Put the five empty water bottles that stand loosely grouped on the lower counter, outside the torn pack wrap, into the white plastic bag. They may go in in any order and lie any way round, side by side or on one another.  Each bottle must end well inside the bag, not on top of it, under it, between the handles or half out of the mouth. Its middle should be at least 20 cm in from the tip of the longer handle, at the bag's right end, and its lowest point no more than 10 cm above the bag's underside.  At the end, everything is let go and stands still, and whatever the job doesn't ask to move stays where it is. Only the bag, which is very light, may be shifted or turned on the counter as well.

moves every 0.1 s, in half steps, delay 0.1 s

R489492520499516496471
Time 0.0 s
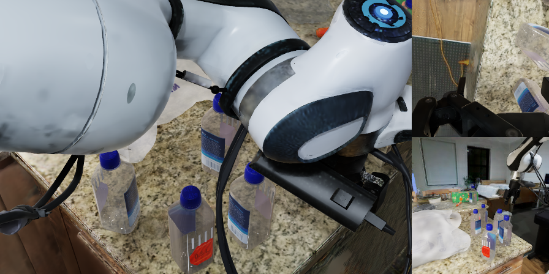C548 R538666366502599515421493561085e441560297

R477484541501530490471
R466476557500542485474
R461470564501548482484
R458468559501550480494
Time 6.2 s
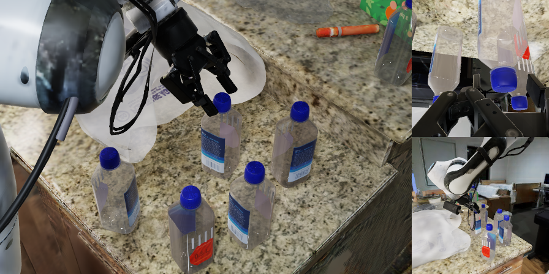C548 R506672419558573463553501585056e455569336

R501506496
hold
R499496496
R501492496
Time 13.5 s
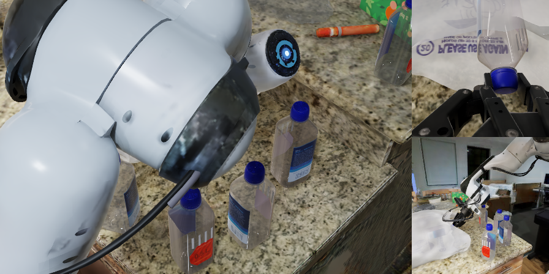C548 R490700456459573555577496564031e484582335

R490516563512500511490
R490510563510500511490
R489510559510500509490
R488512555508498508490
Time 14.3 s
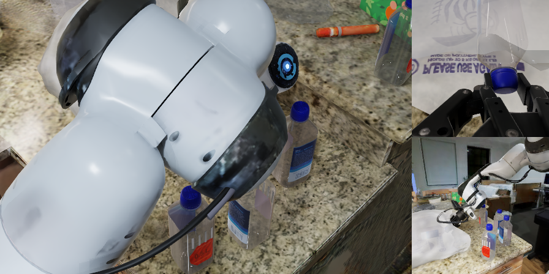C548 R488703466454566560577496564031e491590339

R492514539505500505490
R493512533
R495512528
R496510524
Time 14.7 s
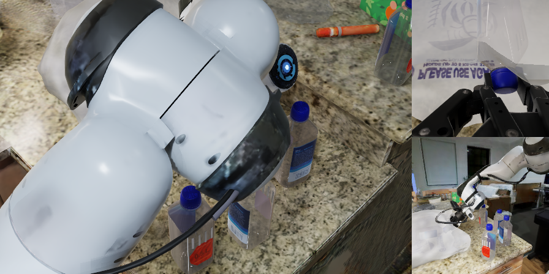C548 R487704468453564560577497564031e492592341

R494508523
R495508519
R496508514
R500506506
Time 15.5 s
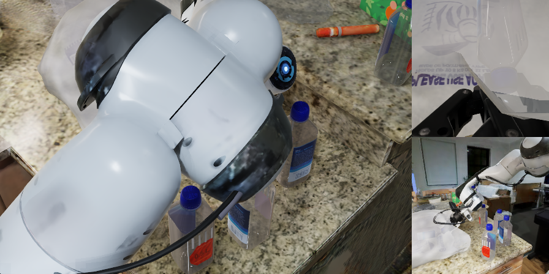C548 R487705471452563561577497563031e493595343

R497498495
R497498495
R499498496
R499498496
R499498496
R499496496
R499496496498498499525
R499496496498498499525
R497498495498498499525
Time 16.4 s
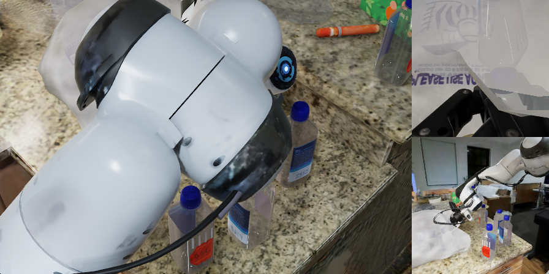C548 R487705471452563561577497563035e493595343

R497498495498498499517
R497500495498500501508
R497500495
R497502495
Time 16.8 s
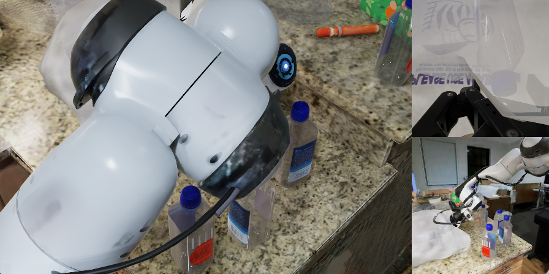C548 R487705471453563561577496564056e492595343

R497502495
R497502497
hold
hold
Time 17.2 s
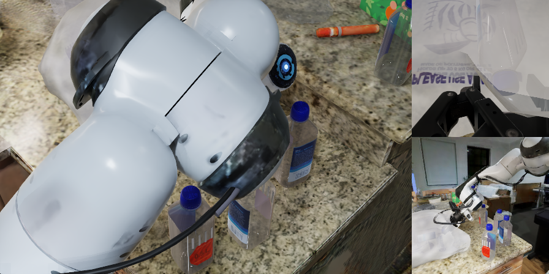C548 R487705471452564561577497564056e492595343

hold
R509488473495502495500
R518478447490502491500
R527470422485504486500
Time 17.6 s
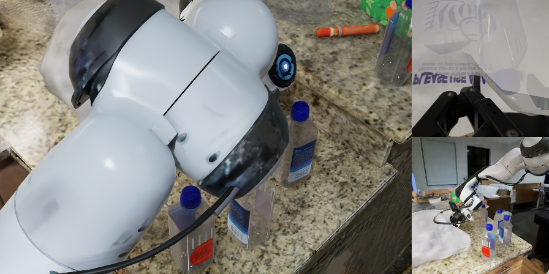C548 R487705470453564560577498563056e491593342

R542450401476504479500
R552432388469504475500
R563418386460504471500
R569410388457504468500
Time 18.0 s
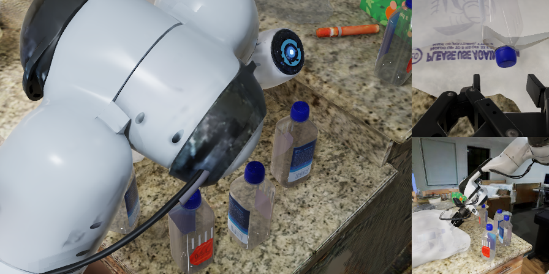C548 R494699459460574554579498561056e483582337

R568412398455502466500
R566416404455502468500
R566428412455502468500
R569436417456502470500
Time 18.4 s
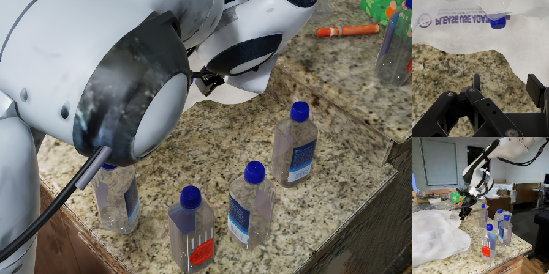C548 R505684444474589537580499560056e468571331

R573444426458502470500
R577448435458502470500
R577456444460500473500
R575462451461500473500
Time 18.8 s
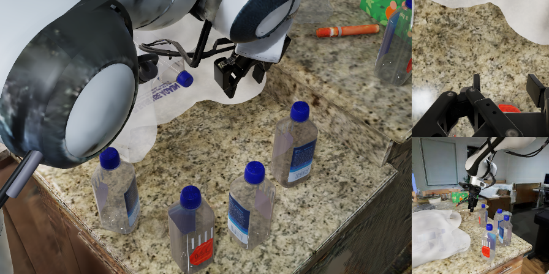C548 R516673431490598516582499557056e460567327

R558476470470498480500
R557482473472498482500
R556486475472498482500
R556488477472498482500
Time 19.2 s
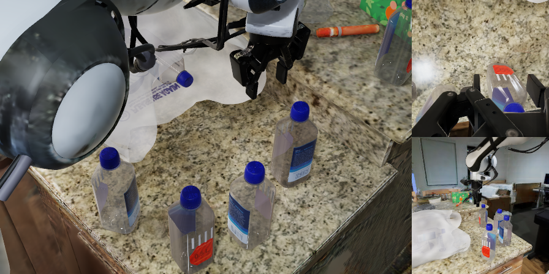C548 R525667422501600500583499555056e459566326

R541498492480496489500
R535504499484494492500
R535510501485494494500
R535512501485494494500
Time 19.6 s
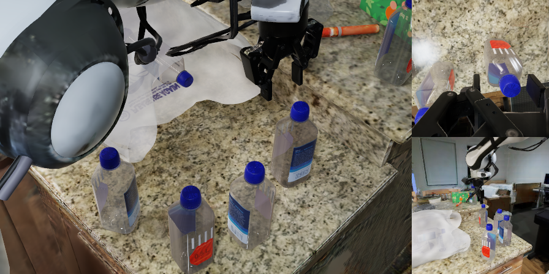C548 R530662417509599490584498554056e459566326

R534514505485494494500
R530516510487494495500
R528516511489494495500
R526518513490494497500
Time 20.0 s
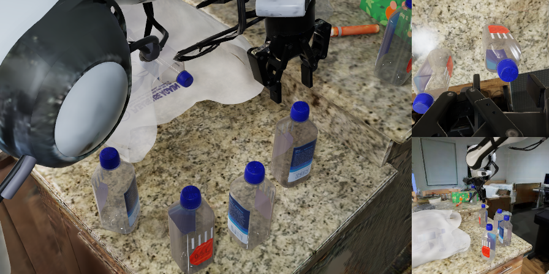C548 R533661414512598484585498553056e459566327

R526516513490494497500
R524518512490494497500
R520520518492492498500
R515522521494492500500
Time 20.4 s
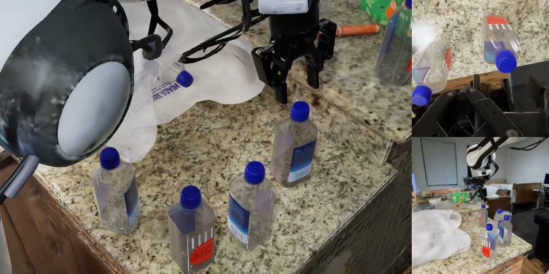C548 R535660412514597481585498552056e460567327

R512524524496492501500
R512524524496492501500
R512524524496492501500
R512524524496492501500
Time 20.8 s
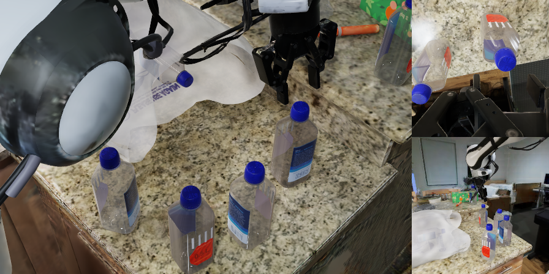C548 R536660412515597480585498553056e460567328

R511524521497492503500
R508522517497494503500
R504514509
R501504504
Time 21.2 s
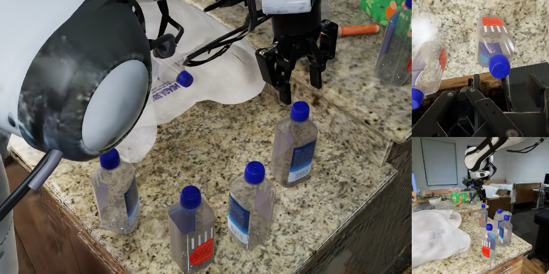C548 R537663414515597479584499554056e462568330

R498496499
R497492497
R497494495
R497496495
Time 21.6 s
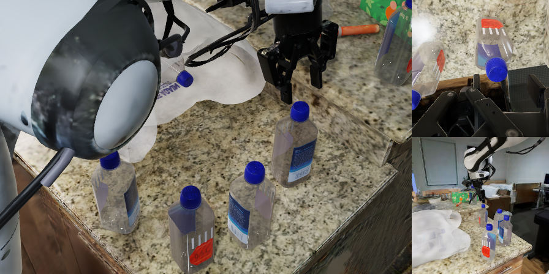C548 R538663415515597479583499555056e464569331

R498498493
R498498493
R498498493
R498498493
R495500495
R495500495
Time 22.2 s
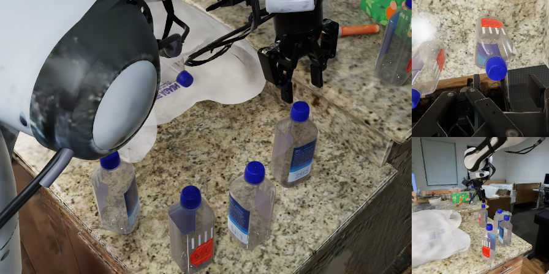C548 R538663415515597479583499556056e464569331

R495502497
R497502497
hold
hold
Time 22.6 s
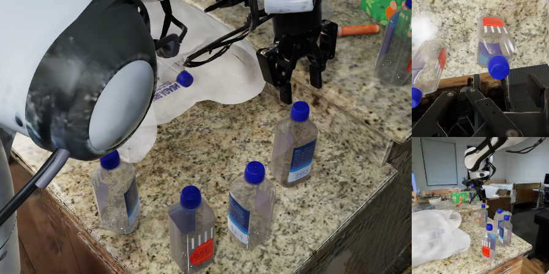C548 R537662414515596478583500556056e463569330

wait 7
R502518501
R502530499
R505540497
R505540497
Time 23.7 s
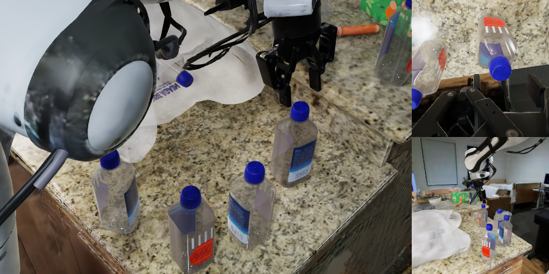C548 R537664414515597478583500556056e463569330

R506536500
R508532500
R510530503
R510530503
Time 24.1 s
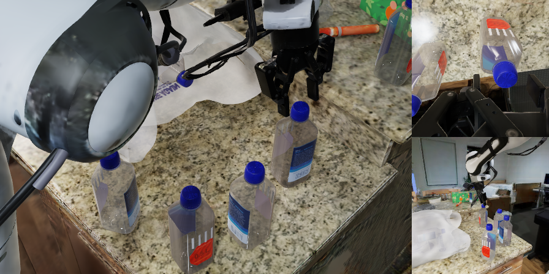C548 R537668413514597479583500556056e463569330

R512530503
R512528503
R512522503
R511516505
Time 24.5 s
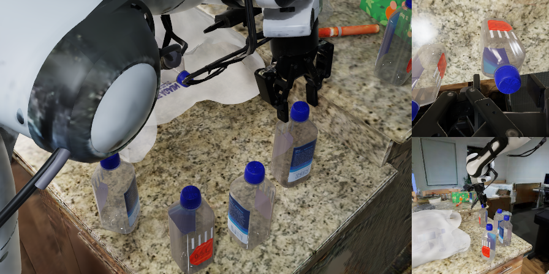C548 R537671412514597479583500556056e464569330

R511512505
R511510505
R511510505
R511508505
R509506504
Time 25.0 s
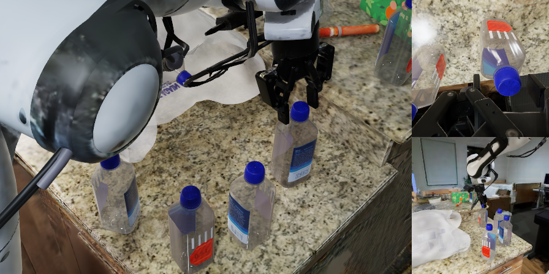C548 R537672412514597479583500556056e464569330

R505504505
R503500505
R501496504
R501494504
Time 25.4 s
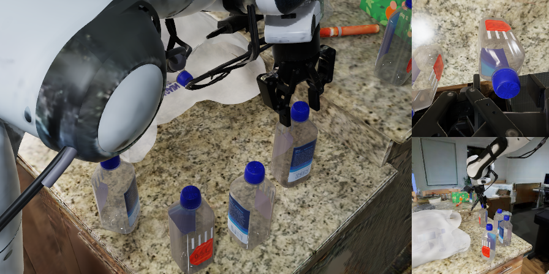C548 R538673413515597479583499556056e465570331

R501496502
hold
hold
hold
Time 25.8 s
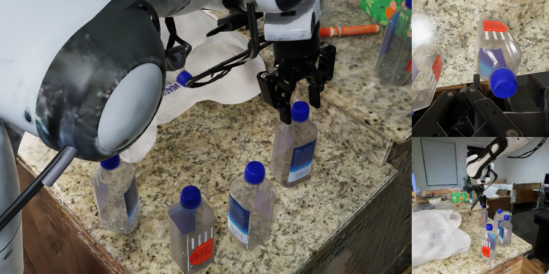C548 R538673413515597479583499556056e465570331

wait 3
R499498498500500500460
R499498498500500500460
R499498498500500500460
R499498498500500500460
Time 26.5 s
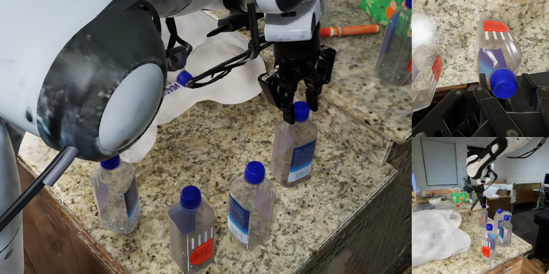C548 R538673413515597479583499556038e465570331

R499498498500500500467
R499498498500500500469
R499498498500500500469
R499498498500500500469
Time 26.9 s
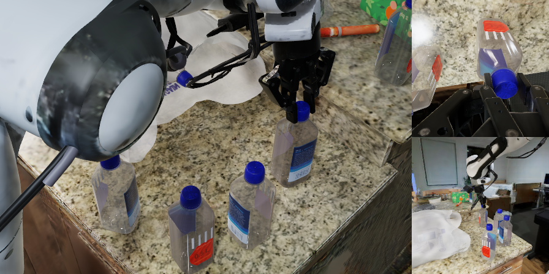C548 R538673413515597479583499556031e465570331

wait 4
R483480510512496511490
R468464521524492521490
R455458532533490531490
R449456536540488535490
R449474538544486536490
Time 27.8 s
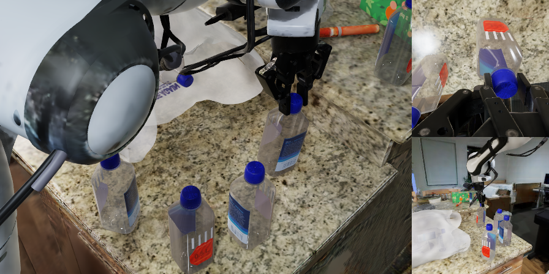C548 R534669416506599488582502557031e464569329

R446494540547486535490
R446514540545486534490
R447524538545486534490
R449528536543488532490
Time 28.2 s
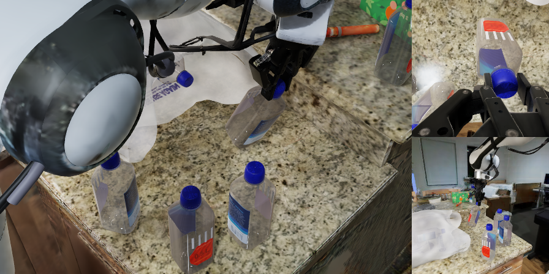C548 R526667422487599507578506563031e462567326

R456528532540490527490
R466526528536494522490
R474524526528496518490
R479520524523496514490
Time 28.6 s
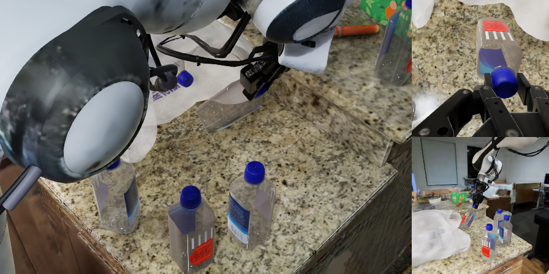C548 R519670425471593523574506568031e463567325

R486518523522498512490
R488518522520498509490
R491518520518500509490
R493518519518500509490
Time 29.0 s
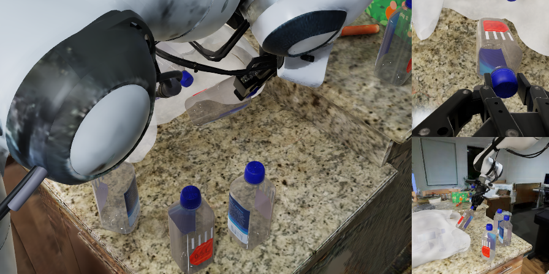C548 R516672427465589529571506570031e464568326

R495516517516500508490
R500514515513500505490
R503512511510502503490
R503508511508502502490
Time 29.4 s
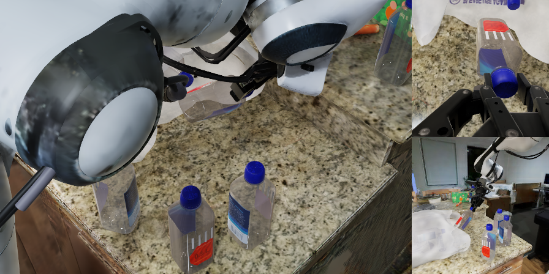C548 R514674429461586532570506571031e465568326

R503506511508504500490
R505504512508504500490
R506504510508504500490
R505506505506502500490
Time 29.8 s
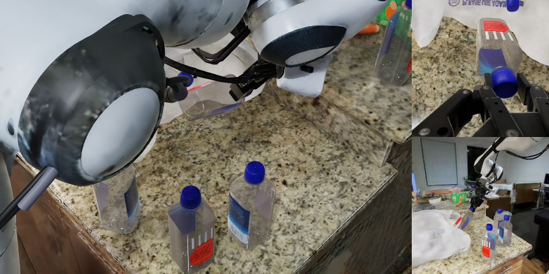C548 R514674429461586534571505571031e466568326

R503506503
R502504501
hold
hold
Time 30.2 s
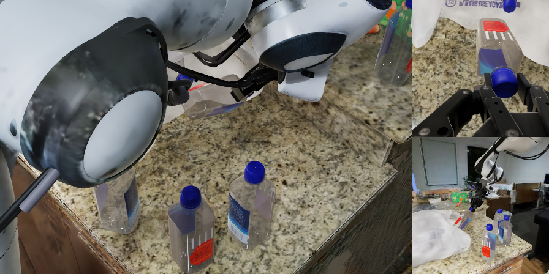C548 R515675430461585536571503570031e466568326

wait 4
R486512513512496511490
R473526524521494522490
R463544532531490531490
R458558534534488536490
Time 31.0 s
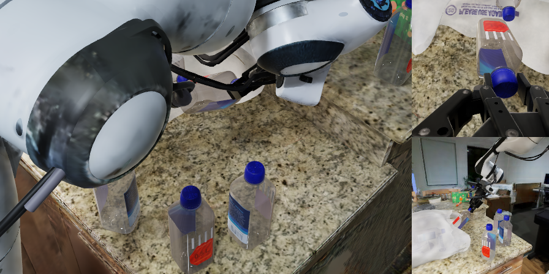C548 R513676432457580541570502571031e468569326

R455562538535486540490
R452560541535484540490
R446554548535482540490
R444550558535484540490
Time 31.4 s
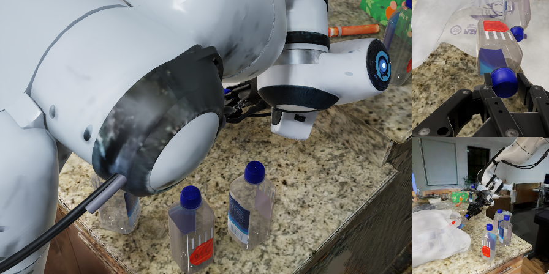C548 R505686436442564551566501575031e478575330

R458534551527486532490
R453526554522490526490
R448520557519494523490
R447512552516494519490
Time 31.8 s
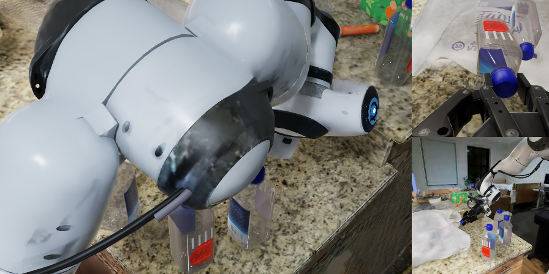C548 R498693443431548555562500578031e487584334

R438512554512496516490
R433516557509500513490
R438516554508502510490
R435522558506504508490
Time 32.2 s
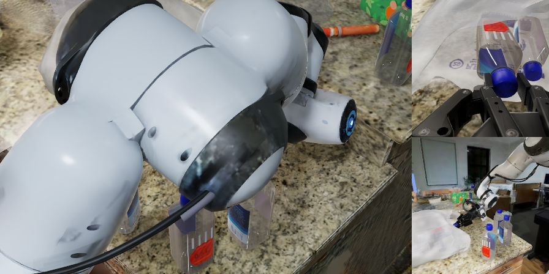C548 R488695450428538558562499578031e490588337

R436524556504504507490
R441524551502504507490
R457520536
R467518533501502502490
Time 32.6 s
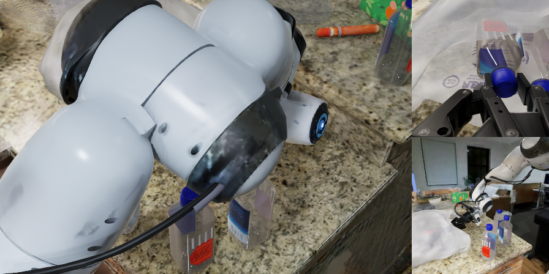C548 R479697457428534561564499577031e491591340

R475514533
R479512534501502502490
R481512534501502502490
R483512533
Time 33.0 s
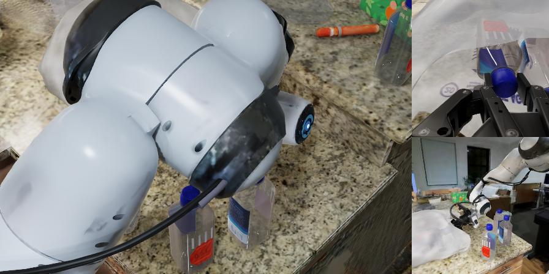C548 R475699461428532562565499576031e491593342

R484512531501502502490
R486512529
R487512528
R487512528501502502490
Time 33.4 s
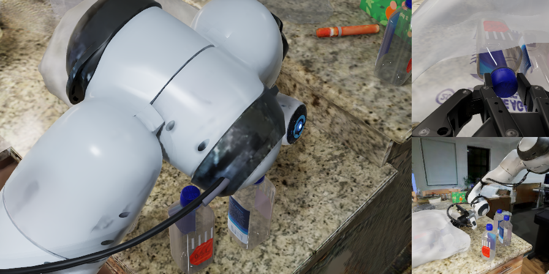C548 R473699463429531563566499575031e491594344

R490510524
R493508521
R496508515
R498506514
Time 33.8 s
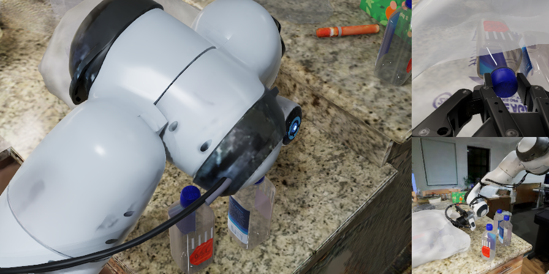C548 R472700465429530564567499575031e491595345

R498506514
R498506514
R497506512
R498506508
R499504504
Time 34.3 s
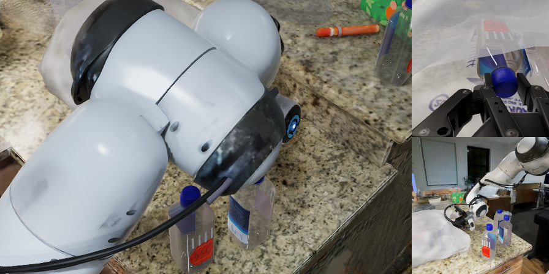C548 R471700466429529564567499575031e491596345

hold
R505502497
R503500497
hold
